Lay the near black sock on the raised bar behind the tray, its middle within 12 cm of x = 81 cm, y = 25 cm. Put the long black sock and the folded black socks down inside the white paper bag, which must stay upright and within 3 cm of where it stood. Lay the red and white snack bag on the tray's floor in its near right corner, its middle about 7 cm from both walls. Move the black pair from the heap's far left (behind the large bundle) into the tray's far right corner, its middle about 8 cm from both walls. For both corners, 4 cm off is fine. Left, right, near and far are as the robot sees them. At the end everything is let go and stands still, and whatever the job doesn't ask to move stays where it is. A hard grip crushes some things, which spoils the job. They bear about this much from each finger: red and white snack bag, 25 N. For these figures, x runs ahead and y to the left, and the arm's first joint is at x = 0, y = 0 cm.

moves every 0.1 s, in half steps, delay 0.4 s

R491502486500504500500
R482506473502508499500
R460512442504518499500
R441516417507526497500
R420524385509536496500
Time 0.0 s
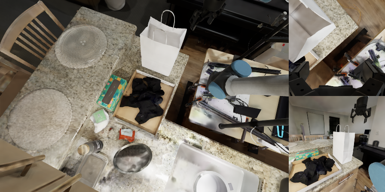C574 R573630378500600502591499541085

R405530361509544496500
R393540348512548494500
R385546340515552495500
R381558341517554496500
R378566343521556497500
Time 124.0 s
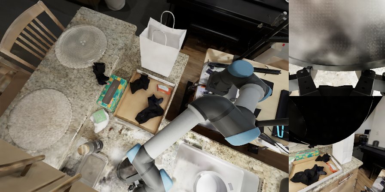C574 R501718185501600501593499537060

R490488510
R490488508498506501500
R490488508
R490486508
R490486508500504502500
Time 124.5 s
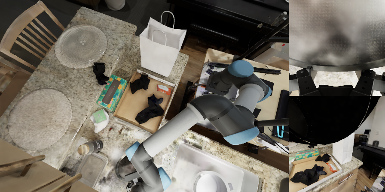C574 R499717187501600501594499534060

R490486506
R493486504
R493488504500504502500
R493488504
R493488504
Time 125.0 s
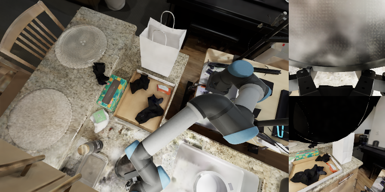C574 R498717188501600501595499532060

R490488506500504502500
R490488506
R490488506500504502500
R493490504
R493490504498504501500
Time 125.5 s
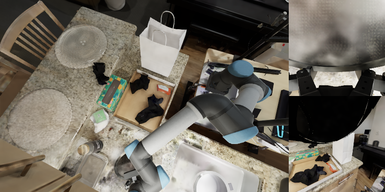C574 R497717189501600501595499531060

R493490503
R495490503
R498490501
R498490500
R500492500
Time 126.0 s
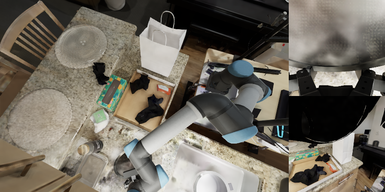C574 R496717190501600501596499529060

R500492498
R500492498
R500494498
R500496498
hold
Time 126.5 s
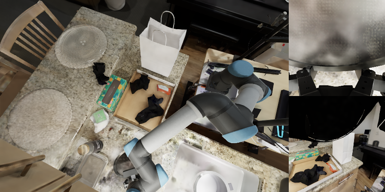C574 R496717190500600500596499529060

hold
hold
hold
R501502486
R504502474
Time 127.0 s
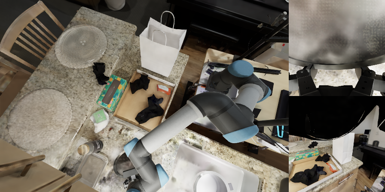C574 R495716190500600500596500528060

R494502466498518501500
R482506461496536501500
R469508466493556503500
R457510472491570504500
R462512487491564504500
R467512501491556502500
R476512515494540501500
R482514525496526499500
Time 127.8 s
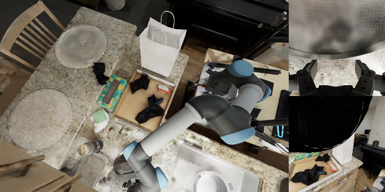C574 R494714186499600498599502516060

R483512529498520500500
R481506530500520500500
R479504530500520500500
R477502530500520500500
R475502527500520500500
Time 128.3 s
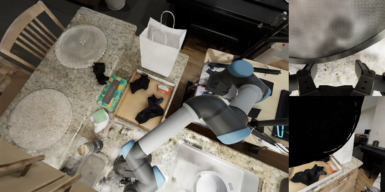C574 R489715186496600495599503490060

R475500527500520500500
R481500520500514500500
R486500515500510500500
R491500510
R494500507
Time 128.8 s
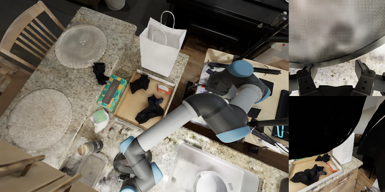C574 R486716189496600495598503480060

R495500505
R497502505
R497502503
hold
hold
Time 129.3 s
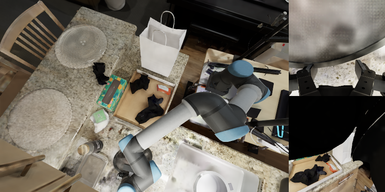C574 R485716191496600495597503475060

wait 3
R500496484
R499494469
R515486452500492498500
R532484440503484497500
R570476438505464495500
R602470441507448496500
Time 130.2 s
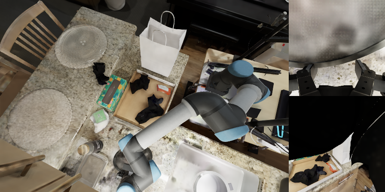C574 R484715191495600495597503475060

R630464452510436494500
R648456462510426494500
R657448495509422496525
R663442525507420496525
R659438565505424497525
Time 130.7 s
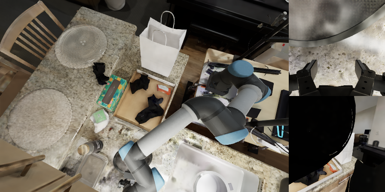C574 R490712184497600496599502486060

R654436597504426499524
R648434622502430500510
R643434638502434500500
R631432651500440500500
R619432659500446500500
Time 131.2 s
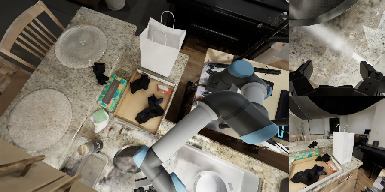C574 R512704184500600500597500525080

R599436656500458500500
R582440650500466500500
R560452623500476500500
R545462599500482500500
R528476564500490500500
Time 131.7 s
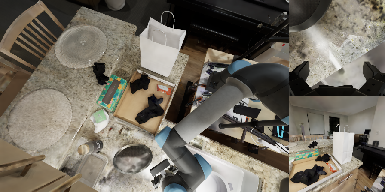C574 R533693205500600501583499555085

R518486539500494500500
R510492521
R504496509
R501498504
hold
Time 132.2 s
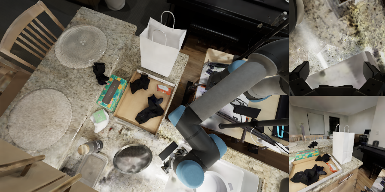C574 R542686222500600501576499565085

hold
hold
hold
hold
hold
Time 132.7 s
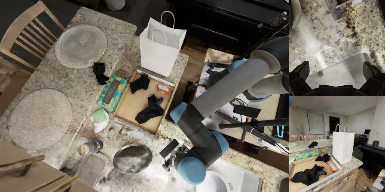C574 R542686224500600501575500566085

hold
hold
hold
hold
hold
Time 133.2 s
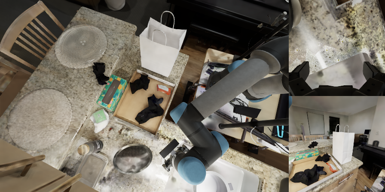C574 R542686224500600501575500566085

hold
hold
hold
hold
hold
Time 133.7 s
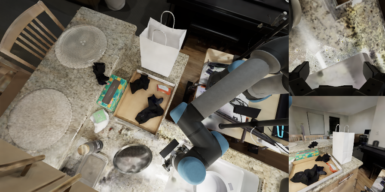C574 R542686224500600501575499566085

done
